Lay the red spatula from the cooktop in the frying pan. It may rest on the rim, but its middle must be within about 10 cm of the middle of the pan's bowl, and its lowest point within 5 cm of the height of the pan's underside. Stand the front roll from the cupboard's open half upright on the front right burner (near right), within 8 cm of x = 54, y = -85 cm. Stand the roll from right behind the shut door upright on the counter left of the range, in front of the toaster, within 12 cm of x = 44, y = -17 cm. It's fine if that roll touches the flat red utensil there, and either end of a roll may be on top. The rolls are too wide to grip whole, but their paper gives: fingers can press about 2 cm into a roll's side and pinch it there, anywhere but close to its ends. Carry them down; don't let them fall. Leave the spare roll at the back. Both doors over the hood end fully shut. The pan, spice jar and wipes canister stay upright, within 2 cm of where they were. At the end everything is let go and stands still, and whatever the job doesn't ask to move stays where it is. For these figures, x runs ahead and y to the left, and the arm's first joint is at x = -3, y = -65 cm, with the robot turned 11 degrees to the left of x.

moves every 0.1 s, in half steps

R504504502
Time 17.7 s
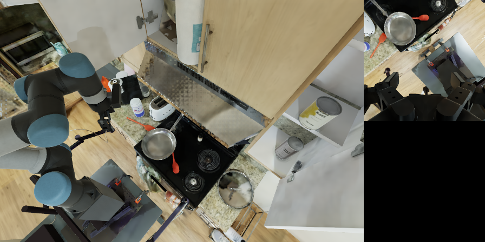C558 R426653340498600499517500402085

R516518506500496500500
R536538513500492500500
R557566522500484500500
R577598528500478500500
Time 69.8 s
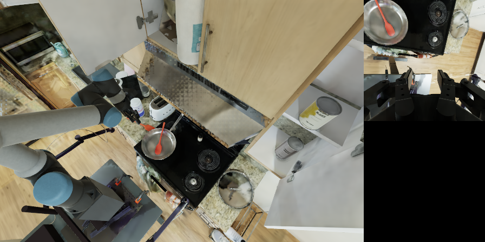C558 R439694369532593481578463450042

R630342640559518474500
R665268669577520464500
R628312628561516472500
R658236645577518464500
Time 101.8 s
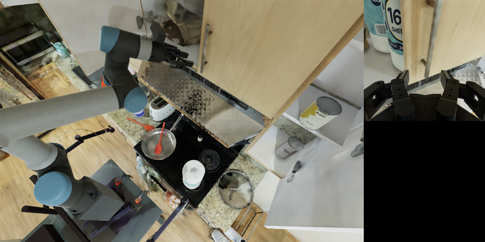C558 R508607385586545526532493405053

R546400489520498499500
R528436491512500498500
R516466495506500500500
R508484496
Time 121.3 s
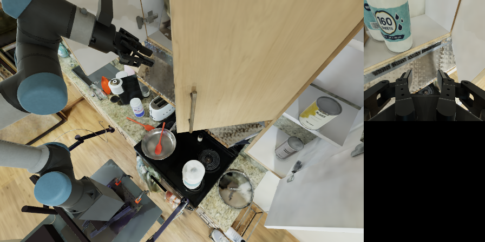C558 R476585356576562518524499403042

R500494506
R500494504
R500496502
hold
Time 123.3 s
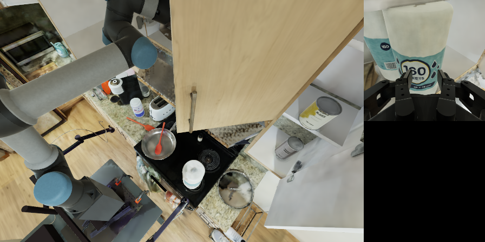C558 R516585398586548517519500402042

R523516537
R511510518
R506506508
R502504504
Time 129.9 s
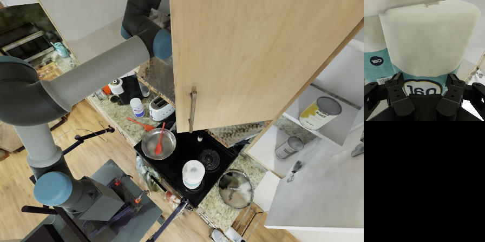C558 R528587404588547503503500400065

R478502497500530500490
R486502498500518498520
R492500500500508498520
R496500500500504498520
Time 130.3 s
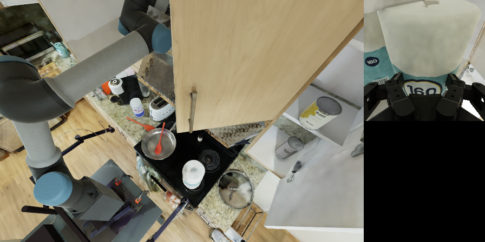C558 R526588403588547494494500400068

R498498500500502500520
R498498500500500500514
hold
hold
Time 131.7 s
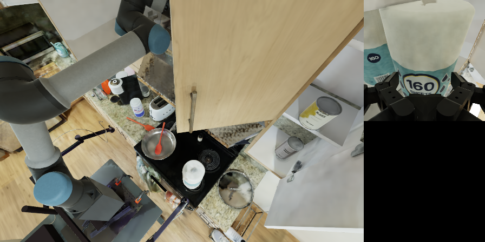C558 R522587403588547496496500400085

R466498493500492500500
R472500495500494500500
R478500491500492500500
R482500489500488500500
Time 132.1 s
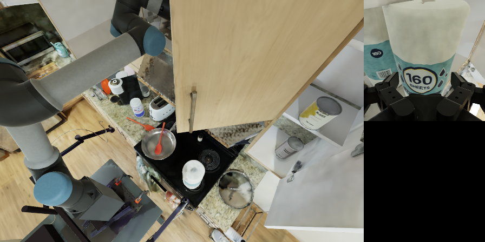C558 R519587402588547499499500400085

R484500486500486500500
R489500484500486500500
R491500484500486500500
R493502484500488498500
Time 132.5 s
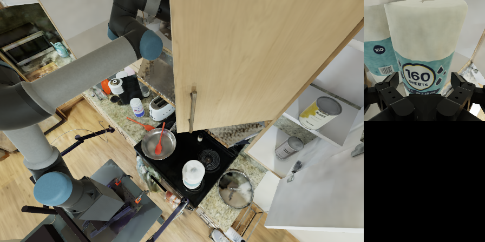C558 R517587401588547504505500400085

R493502484500490498500
R494502486500490498500
R494500486500490500500
R496500486500492500500
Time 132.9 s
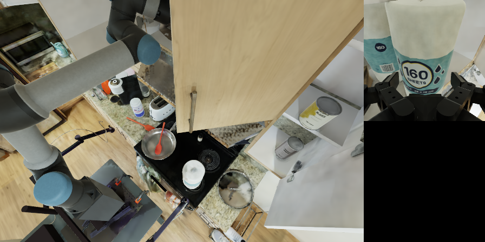C558 R516588400588547508509500400085

R496500488500492500500
R498500488500494500500
R498502490500494500500
R498502490500494500500
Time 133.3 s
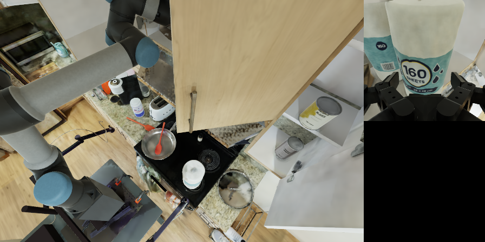C558 R516588399588547511513500401085

R498502490500494500500
R498500488500494500500
R498500488500494500500
R498500488500494500500
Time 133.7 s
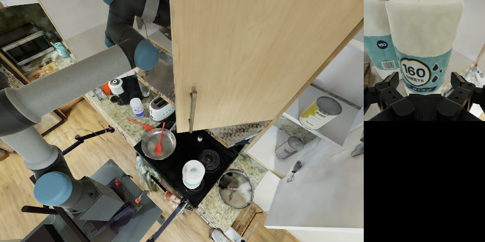C558 R515588398587547514516500401085

R498500490502494500500
R498502490502494500500
R498502490
R500502492
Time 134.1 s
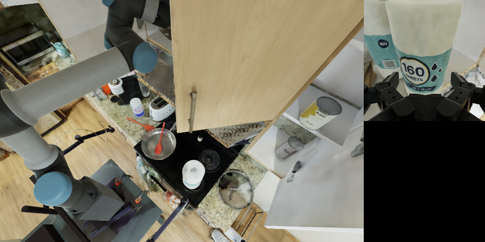C558 R515588397587547516518500402085

R500500494
R500500494
R502500496
R502500496
R502500496
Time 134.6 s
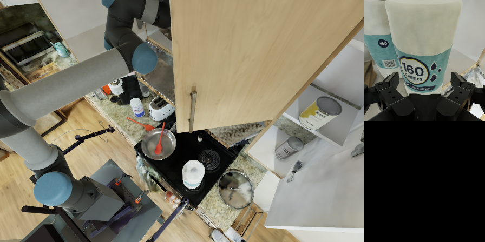C558 R515588397587547517519500402085

hold
hold
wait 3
R512500504
R522500509
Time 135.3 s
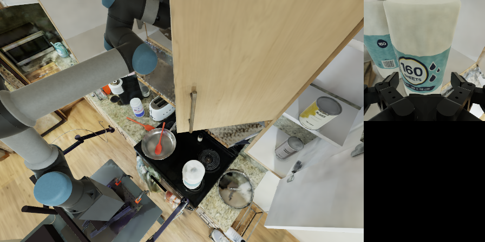C558 R515588396587547517519501402085

R532498511
R536500513
R538500513
R530502513
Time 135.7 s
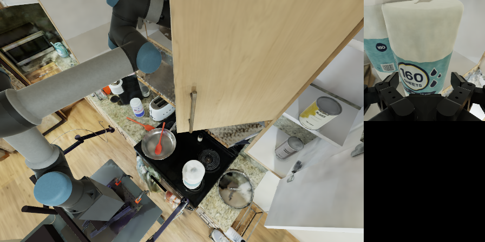C558 R519587397587547517519501402085

R530504511
R528504511
R528504509
R528506509
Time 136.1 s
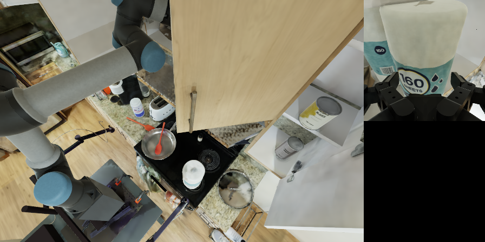C558 R522587398587547517519501402085

R526506509
R524506509
R522506507
R520506507
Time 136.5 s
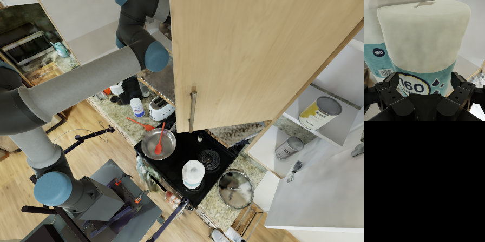C558 R524587399587547517519501402085

R520506507
R518506507
R516504506
R514504506
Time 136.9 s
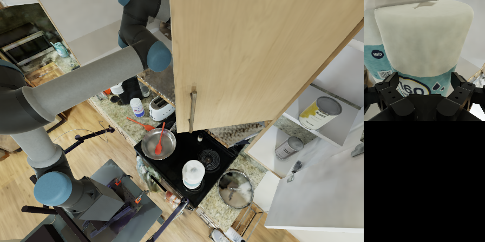C558 R526587399587547517519501402085

R512504504
R510504504498498500471
R510506504498498500471
R510506504498498500471
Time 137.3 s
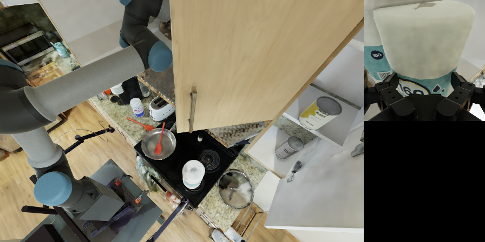C558 R527587399587547517519500402079

R510504504
R510504504500500502483
R512506506
R510506504
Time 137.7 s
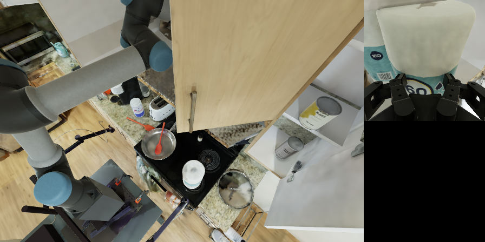C558 R528587399587547517519500402056

R510506504
R510506504
R512504504
R512506504
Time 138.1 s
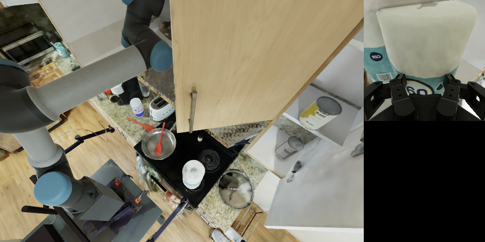C558 R528587400587547517519500402056

R512506504
R510506504500500500460
R508508504498500500460
R506508504498500500460
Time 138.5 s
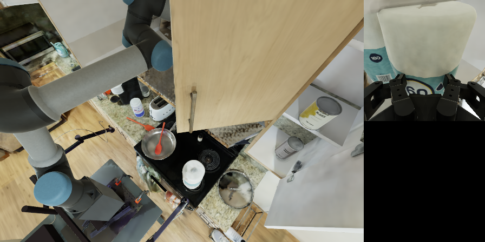C558 R529587400587547517519500402050

R506508504
R504506504500500500460
R502506504500500502463
R502506504500500502463
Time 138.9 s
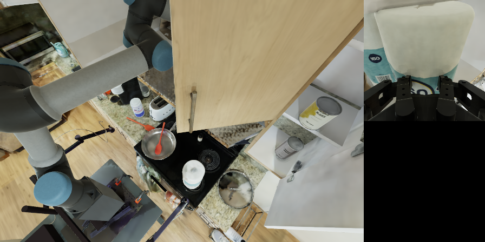C558 R530587400587546517519500402037

R500506502500500502463
R500506502
R500508502
R500508502
R500508502
R500508502
R500508502
R500508502
R500508502
R500508502
R500508502
R500508502
R500508502
R500508502
R500508502
R500508502
R500508502
R500508502
R488504498
R478502491
R468500487
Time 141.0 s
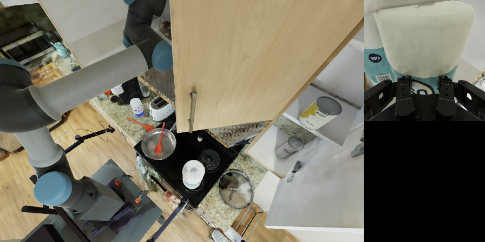C558 R529587400587547517519500402037

R461498483
R455494481
R455490481
R453490481
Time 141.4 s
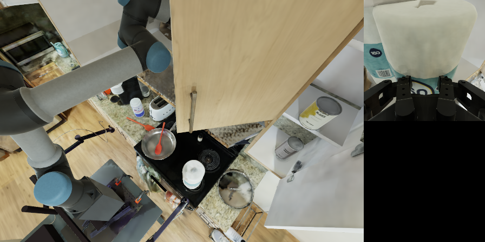C558 R526588398587547516519500402037

R453490481
R451490478
R449490478
R447490476
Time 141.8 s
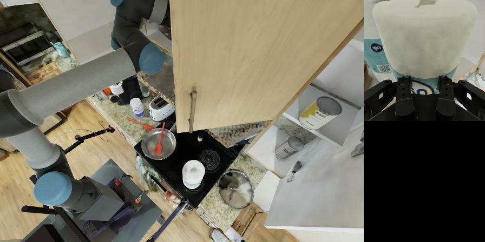C558 R520587395586548516519500402037

R447490476
R455490481
R457488481
R455486481
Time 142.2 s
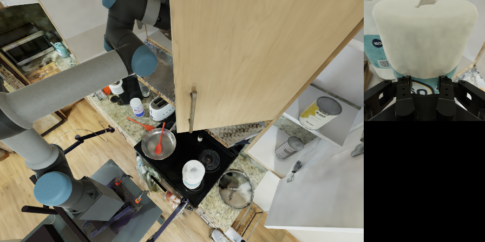C558 R515588393586548516519499402037

R453484479
R451482478
R451482476
R453484479
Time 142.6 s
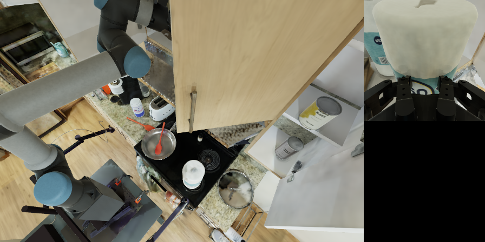C558 R511587391586548516519500402037

R457484479
R459484481
R463484483
R467484483
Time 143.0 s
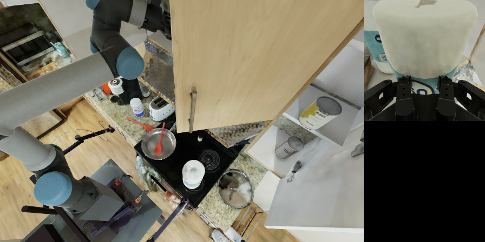C558 R507586389586548516519500402037

R468484485
R470484485
R472484487
R474486487
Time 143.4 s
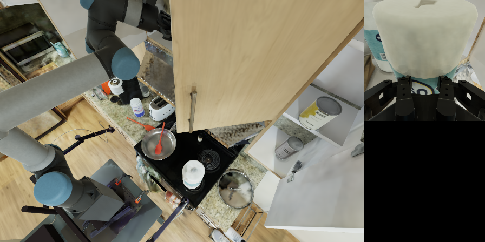C558 R504585387586548516519500402037

R476486489
R478488489
R480488491
R480488491
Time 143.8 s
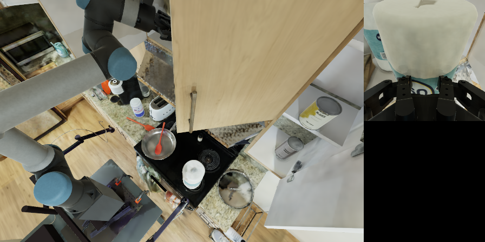C558 R502584386586548516519500402037

R482488491
R482488493
R484488494
R484488494
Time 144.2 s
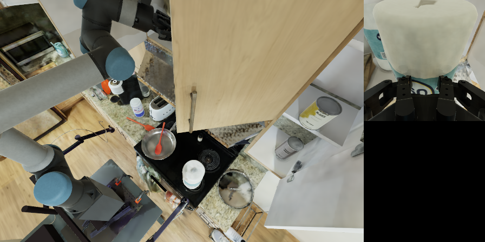C558 R501584386586548516519500402037

R484490494
R484490494
R484490494
R484490494
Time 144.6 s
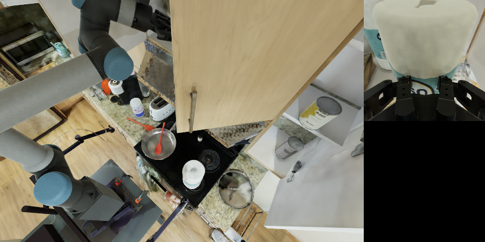C558 R500584385586548516519500402037

R484490494
R486490494
R486488494
R486490494
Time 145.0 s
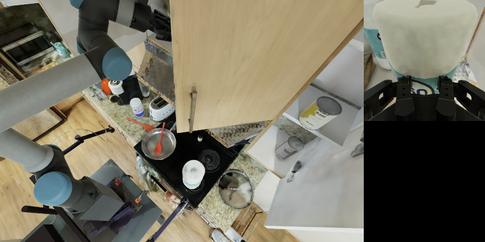C558 R499583385586548516519500402037

R488490494
R488490496
R490492496
R490492496
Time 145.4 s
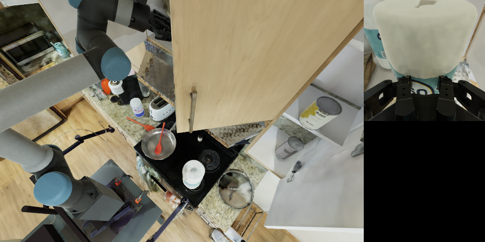C558 R499583385586548516519500402037

R492492498
R494494498
R496496500
hold
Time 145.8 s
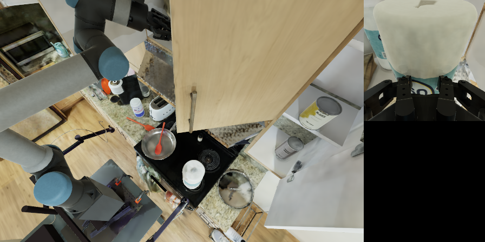C558 R498582384587547517519500402037

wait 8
R496508496498498502490
R474524485492492506490
R443550468484486511490
R402584447475476519490
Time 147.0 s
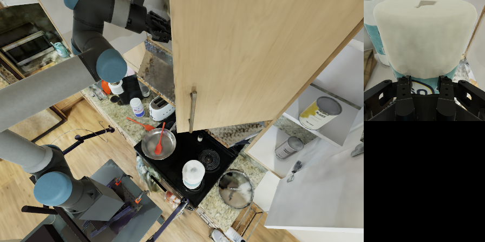C558 R495585383585550518521498402037

R358624426467468527490
R317666406463458535490
R346640421469466529490
R319670410467460535490
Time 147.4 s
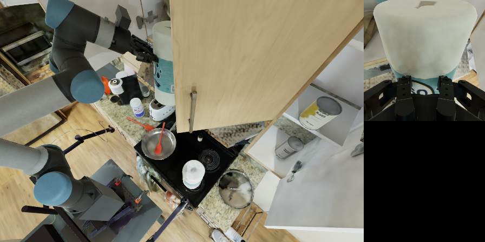C558 R477601374575562521536488408037

R293700401467454539490
R330666421473464531490
R301700410473458537490
R352650433481468527490
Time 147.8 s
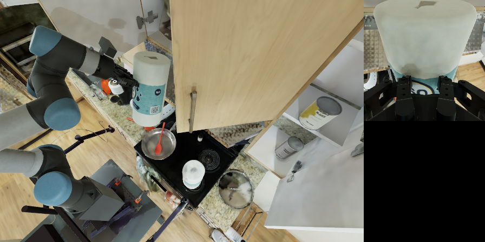C558 R455622364562575524553483417037

R322686424481462533490
R366642444485472526490
R334680435485466530490
R314706430485462534490
